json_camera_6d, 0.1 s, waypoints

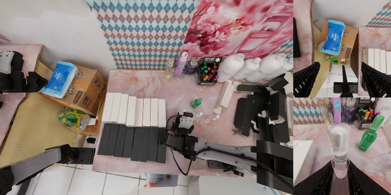R 189 96 658, 16 -69 70, 99 14 -9, 29. L -431 -59 455, 3 -14 99, 100 1 -3, 94. Camera 705, -2 -36 -93
{"right": {"position": [0.189, 0.096, 0.658], "rotation": [0.037, -0.709, -0.704, 0.986, 0.139, -0.089], "gripper": 0.029}, "left": {"position": [-0.431, -0.059, 0.455], "rotation": [0.005, -0.991, -0.137, 1.000, 0.009, -0.030], "gripper": 0.094}}

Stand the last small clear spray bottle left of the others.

{"right": {"position": [0.193, 0.095, 0.662], "rotation": [0.032, -0.662, -0.749, 0.982, 0.159, -0.098], "gripper": 0.023}, "left": {"position": [-0.431, -0.059, 0.454], "rotation": [0.005, -0.990, -0.138, 0.999, 0.010, -0.031], "gripper": 0.094}}
